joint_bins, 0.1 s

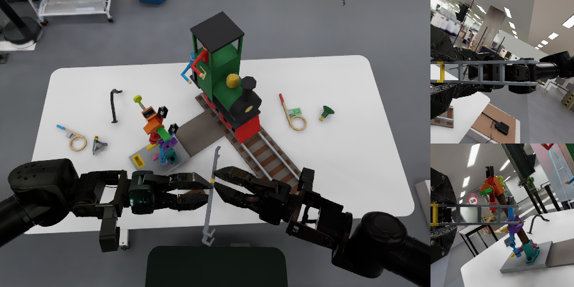R joints -11 -68 49 -128 -162 13 2, 334 -7 229, 40 90 -14, -50 9 -86, 31. L joints -38 67 -66 -110 -10 -43 -7, 301 12 249, 4 -99 -12, -50 9 -86, 31. Camera 161 -12 856, 39 1 -92, 0 -100 -1

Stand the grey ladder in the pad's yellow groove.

128 128 128 128 128 128 128 121 128 128 128 128 128 128 128 0
